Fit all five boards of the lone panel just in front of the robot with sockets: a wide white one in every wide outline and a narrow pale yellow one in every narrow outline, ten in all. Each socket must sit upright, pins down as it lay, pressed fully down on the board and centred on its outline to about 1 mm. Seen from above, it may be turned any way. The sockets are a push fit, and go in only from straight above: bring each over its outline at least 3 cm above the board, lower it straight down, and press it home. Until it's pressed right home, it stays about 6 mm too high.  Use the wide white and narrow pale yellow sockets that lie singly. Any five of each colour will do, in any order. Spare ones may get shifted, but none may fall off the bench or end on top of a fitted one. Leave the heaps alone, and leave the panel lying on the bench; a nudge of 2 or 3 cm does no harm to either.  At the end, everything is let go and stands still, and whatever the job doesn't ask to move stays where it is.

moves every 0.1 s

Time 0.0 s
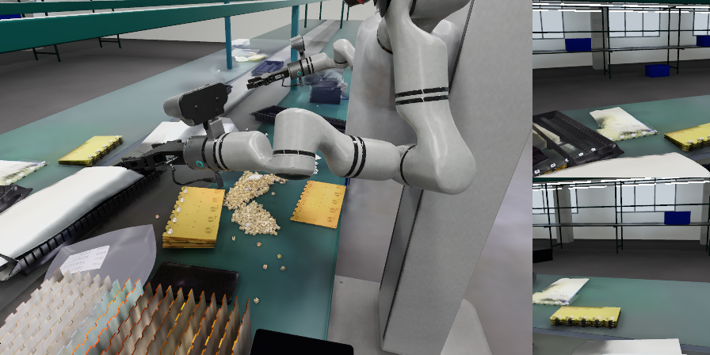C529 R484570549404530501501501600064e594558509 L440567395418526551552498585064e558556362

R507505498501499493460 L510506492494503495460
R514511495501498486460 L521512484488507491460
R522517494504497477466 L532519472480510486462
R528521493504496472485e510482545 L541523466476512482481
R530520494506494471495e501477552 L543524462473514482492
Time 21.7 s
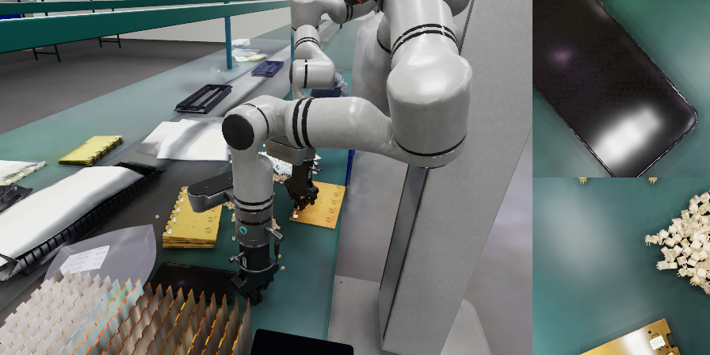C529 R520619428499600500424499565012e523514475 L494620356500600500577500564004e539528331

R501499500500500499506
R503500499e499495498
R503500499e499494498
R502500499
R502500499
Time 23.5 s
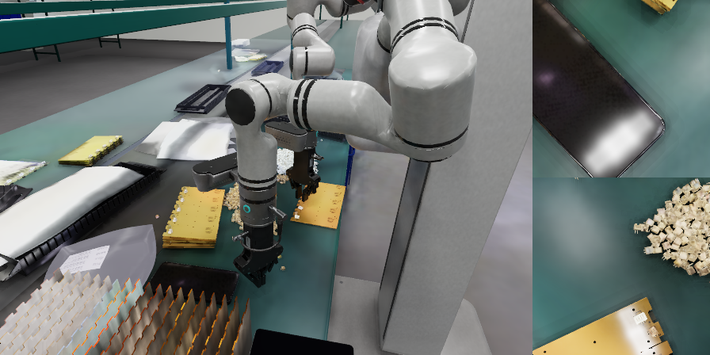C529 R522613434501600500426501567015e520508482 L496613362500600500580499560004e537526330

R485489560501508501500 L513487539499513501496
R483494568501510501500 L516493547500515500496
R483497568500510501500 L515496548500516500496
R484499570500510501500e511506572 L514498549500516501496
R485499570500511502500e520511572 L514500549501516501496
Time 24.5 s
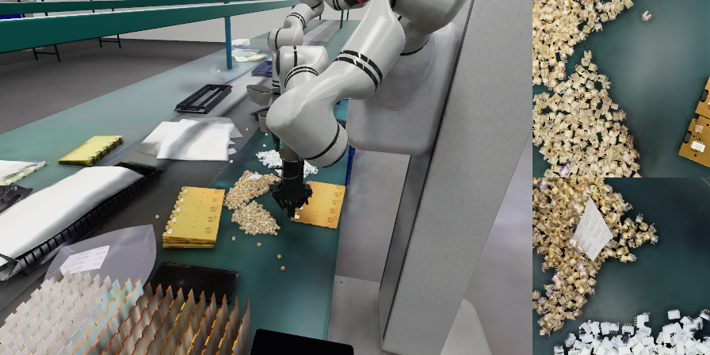C529 R510611500500600499450501586015e535504540 L513610410500600500600500509004e514542360

R492502573502512500500 L516499551500516500496
R492501570501511500500 L516499550501516500496
R491500566501510500500 L516499548501515500496
R494500548501508500500 L511500533500510500496
R497500530501506500500 L507500521501507500496e489492522
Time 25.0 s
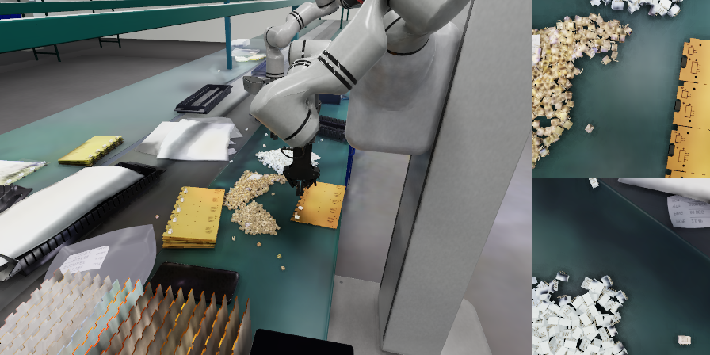C529 R506612528500600499463501593015e546503550 L521610431500600500599500486004e509545382

R499500514 L503500509500503500496e490491509
R499499507 L499499502
R499499503 L498500500
R499499504
R500499504
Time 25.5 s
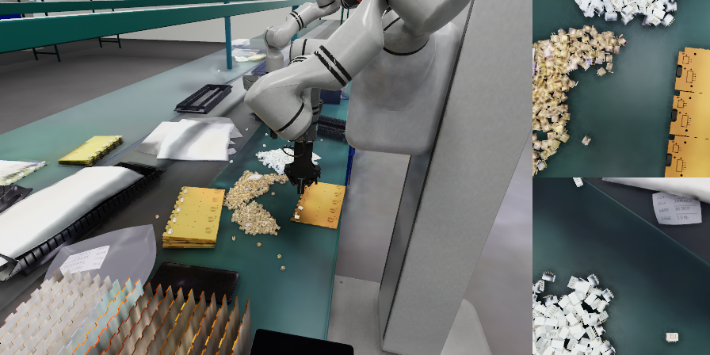C529 R506612530500600499464501593015e547503550 L521610432500600500599500485004e506542384

R500499503
R500499503
hold
hold
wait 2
R494504498 L500500498
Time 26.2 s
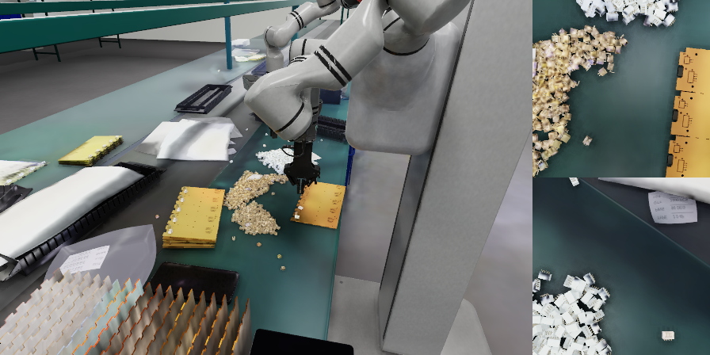C529 R506612531500600500465500594015e547504550 L521610432500600500599500485004e506542384

R489508496 L500500497
R484514491 L501504498
R483518490 L502509498
R487516491 L501512499e498497496
R492512493 L501512499e497497496
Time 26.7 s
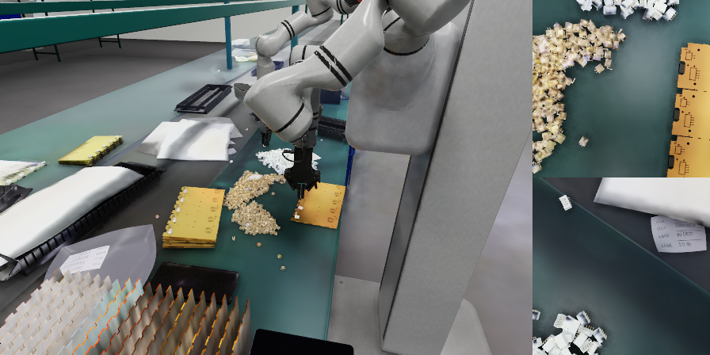C529 R499618528500600500465500594015e541509545 L521613432500600500599500485004e506542383

R496508497 L499510499
R499506498 L500509499
R500503499500500500485 L501509499
R501502499500500500485 L501509501
R501501500500500500493 L501508500
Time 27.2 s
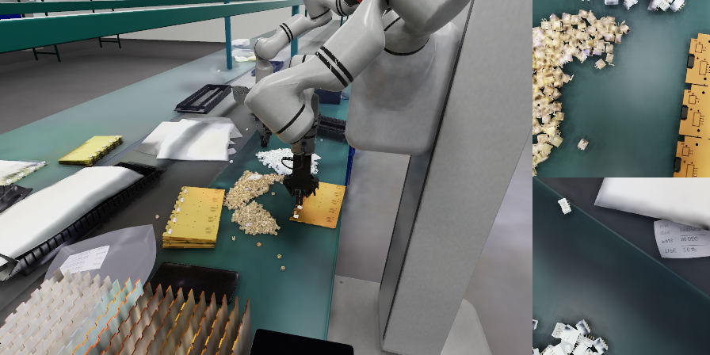C529 R498620528500600500465500594008e540511544 L520618431500600500599500485004e507543382

R501501500500500500492 L501507500
R501501500500500500492 L501505500
L502502500
L502499500500500500514
L502498500500500500509e495496501
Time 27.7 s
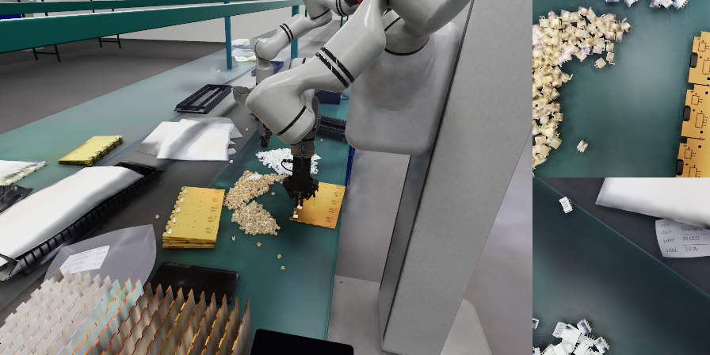C529 R498620528500600500464500593008e540511544 L521619432500600500599500485009e507543382

L502498500500500500506e495496501
hold
hold
hold
R500494500 L501495499
R501489500 L500491499
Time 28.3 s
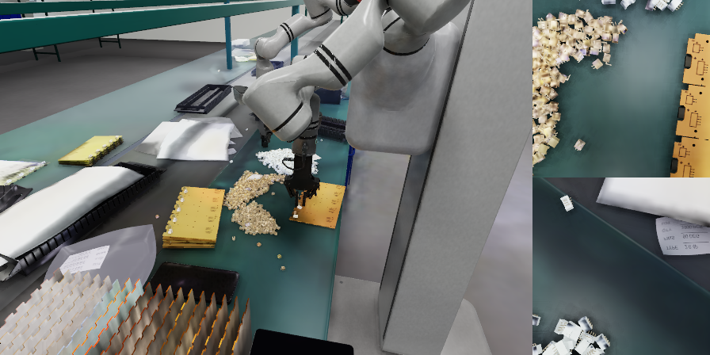C529 R499619528500600500465500594008e540510544 L521617431500600500599500485013e506542381

R502481490500499500492 L497485494500494500500
R503475479500497500492 L495481488500488500500
R506479462500493501492 L492486477500478500500
R510485451500491501492 L491492470500471500500
R514491443500489500492 L490497465499468500500
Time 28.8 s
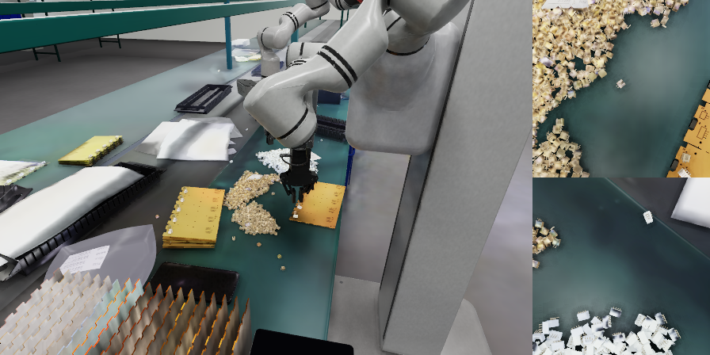C529 R503611511500600500457500590008e537505542 L517610422500600501598500521013e508541372

R514495442500489500492 L490499465499467499500
R514498440500488500492e480513475 L492501463499466499500
R515499440500489500492e479517470 L494502462499466500500
R516500438499489500492 L496502462499467500500
R516499439499488500492 L497502462500467500500
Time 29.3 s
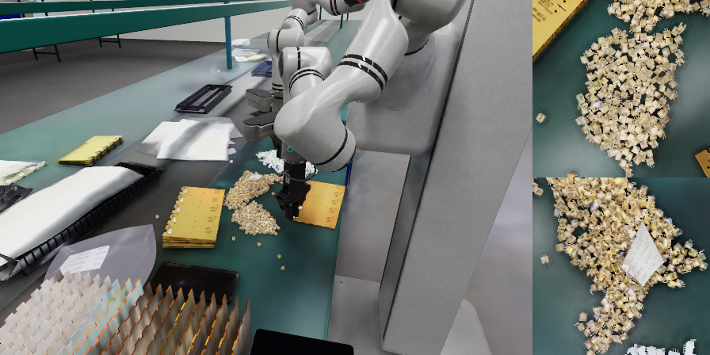C529 R511610481500600500443500582008e527510528 L513610405499600500568500574013e519543355

R516499439500488500492 L499503462500466499500
R517500439500489500492 L500503462499466499500
R517500439500489500492 L502502462499466500500
R517500439500489500492e492514446 L504502461500467500500
R517500441499490500492e497512446 L505502462500468499500
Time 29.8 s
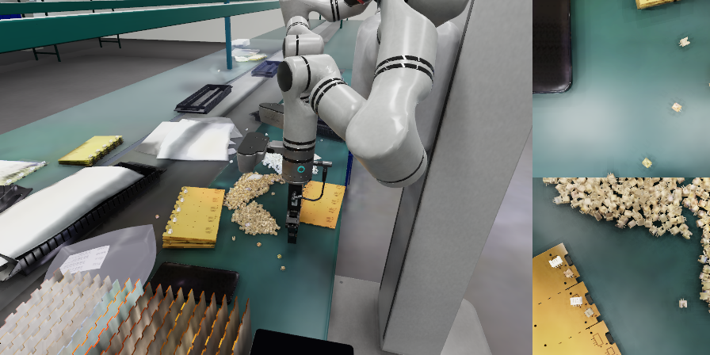C529 R519610451500600500429500571008e520515503 L513611386499600500512500599013e537541341

R518500444500490500492 L506502463500469499500
R513499461500493500492 L505502474500478499500
R510500475500495500492 L505502483499486499500
R503500490 L503501494500494500500
R502499495 L502501497
